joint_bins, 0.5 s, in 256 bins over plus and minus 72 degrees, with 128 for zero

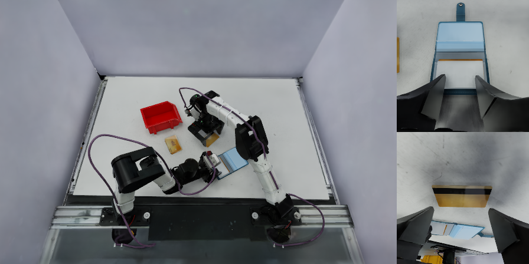R joints 36 141 125 -76 0 -8, 357 -53 24, -2 -1 -100, 69 -73 -1, 94. L joints -62 110 29 63 0 0, 204 -73 23, 46 -83 -31, -88 -48 0, 50. Camera -164 9 946, 51 0 -86, 0 -100 0

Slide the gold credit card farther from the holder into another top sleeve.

128 128 120 135 129 128 254 128 128 128 128 128 129 135
